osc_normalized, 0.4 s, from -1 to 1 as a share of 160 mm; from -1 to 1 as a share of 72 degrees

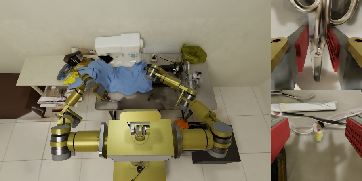R 488 -362 105, -10 -69 -72, -99 14 0, 65. L 432 261 22, -6 -31 -95, 98 -19 0, 21. Camera -168 13 1335, 46 0 -89, -1 -100 -1

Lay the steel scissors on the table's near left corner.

[0.006, 0.002, 0.001, 0.001, -0.003, 0.003, -0.63, 0.007, 0.006, -0.002, -0.003, 0.000, 0.001, -0.06]
